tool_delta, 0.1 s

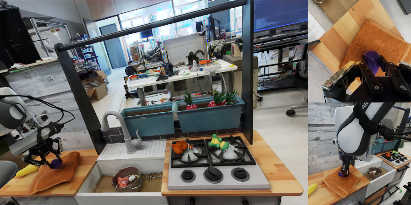R -510 375 492, 9 99 7, -72 11 -69, 36. Camera 443, -8 37 93, 98 21 0

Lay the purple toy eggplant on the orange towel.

R501505508502499502464
